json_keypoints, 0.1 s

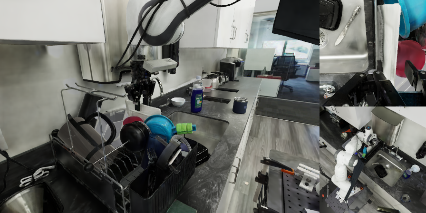R 635 152 240, 6 -2 -100, 5 100 -2, 40. Camera 256 568 437, 54 -77 -34, -82 -57 -1
{"arm": {"points": [626.8, 154.3, 359.4, 633.1, 122.0, 240.2, 636.0, 181.5, 239.1]}}

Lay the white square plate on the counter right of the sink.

{"arm": {"points": [625.2, 151.9, 357.5, 634.3, 124.3, 237.9, 636.1, 179.8, 238.1]}}
